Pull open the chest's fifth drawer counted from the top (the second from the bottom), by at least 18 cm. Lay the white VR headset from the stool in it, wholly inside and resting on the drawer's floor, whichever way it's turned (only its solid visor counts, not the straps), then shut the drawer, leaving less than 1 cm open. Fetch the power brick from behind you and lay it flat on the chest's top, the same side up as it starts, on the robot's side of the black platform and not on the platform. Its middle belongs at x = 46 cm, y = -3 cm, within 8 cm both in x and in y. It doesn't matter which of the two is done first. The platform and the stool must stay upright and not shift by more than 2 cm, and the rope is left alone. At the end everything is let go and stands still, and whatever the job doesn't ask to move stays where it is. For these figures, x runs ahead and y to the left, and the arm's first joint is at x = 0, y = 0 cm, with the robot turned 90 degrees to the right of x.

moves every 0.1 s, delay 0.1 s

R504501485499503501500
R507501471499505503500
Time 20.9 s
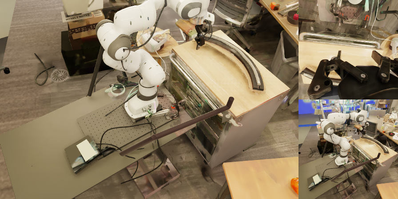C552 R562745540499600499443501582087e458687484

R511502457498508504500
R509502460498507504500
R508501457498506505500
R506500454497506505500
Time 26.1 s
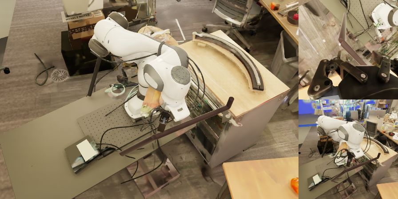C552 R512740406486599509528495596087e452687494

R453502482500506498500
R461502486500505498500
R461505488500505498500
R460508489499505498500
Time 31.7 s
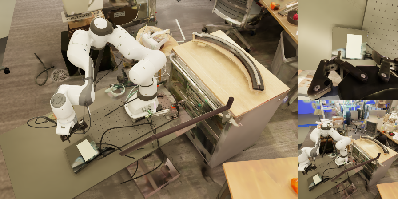C552 R399812430500600502580499560087e431722541

R499504497497498499500
R499504497497498499500
R499503498
R499503499
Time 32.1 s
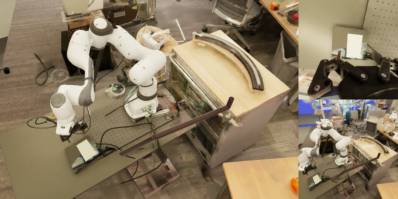C552 R399812430500600501580499561087e430722542

R500501499
hold
hold
hold
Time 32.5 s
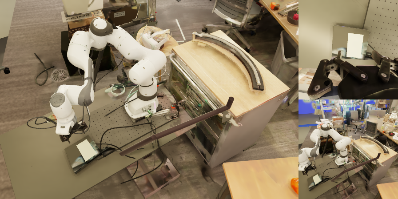C552 R399813430501600499579500561087e430724543

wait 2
R492509510501500501491
R485518519501501501491
R481526526501501501494
R479531530500501500492
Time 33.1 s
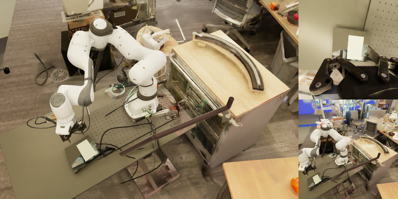C552 R397815432500600500579500561078e430725544

R479532531500501500492
R480531529499500500492
R481533527499500499492
R481534525499500499492
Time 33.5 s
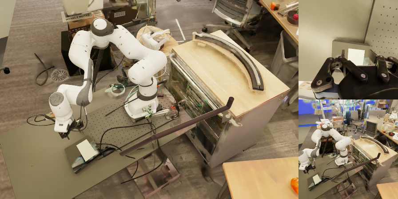C552 R390825442499600501580500561069e432727548

R483533522499501499495
R486537515
R489542508
R492535502
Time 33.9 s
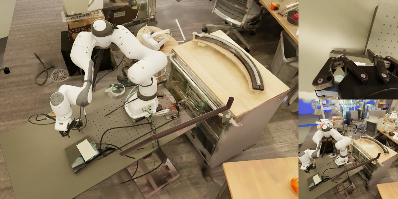C552 R386836450499600501580501560062e433732551

R495538496
R497541492
R501533484
R506524478
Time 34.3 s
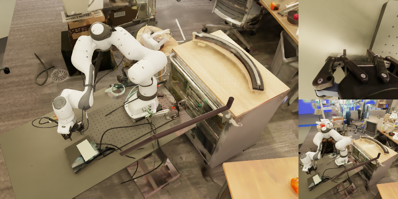C552 R387846450499600500579501561062e431736551

R509513471
R509506468501502501500
R507504465
R506503461501501501500
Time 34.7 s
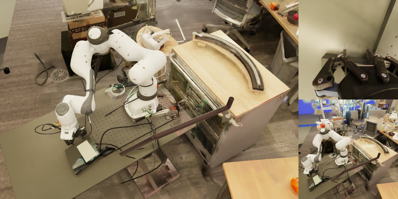C552 R391850443500600499578501563062e428739546

R506503457501500500500
R506504455
R507504454501500499500
R507504455
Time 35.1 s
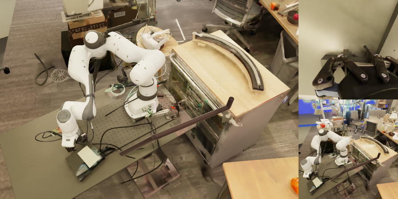C552 R394850431498600499576502565062e423740538

R508503456502501499500
R508503456502501499500
R508502456502501498500
R509502456502501498500
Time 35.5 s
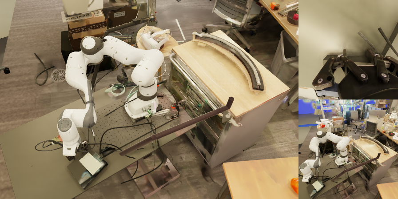C552 R396851419498600499573503568062e420742528

R509501456502501498500
R510501456502501498500
R510500455502502497500
R510499455502502497500e498505453
